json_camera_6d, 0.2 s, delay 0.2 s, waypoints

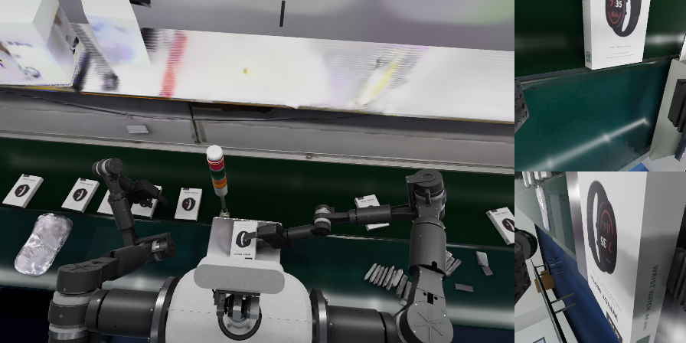R -13 269 1190, -85 24 48, 53 51 68, 80. L -427 133 1300, 49 50 71, 87 -22 -44, 80. Camera 1303, 2 -55 -84
{"right": {"position": [-0.013, 0.269, 1.190], "rotation": [0.079, -0.828, 0.555, 0.528, 0.507, 0.681], "gripper": 0.080}, "left": {"position": [-0.427, 0.133, 1.300], "rotation": [0.066, -0.835, 0.546, 0.868, -0.223, -0.445], "gripper": 0.080}}

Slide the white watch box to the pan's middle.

{"right": {"position": [-0.009, 0.270, 1.190], "rotation": [0.087, -0.826, 0.557, 0.529, 0.512, 0.677], "gripper": 0.080}, "left": {"position": [-0.425, 0.132, 1.296], "rotation": [0.067, -0.839, 0.539, 0.839, -0.246, -0.486], "gripper": 0.080}}
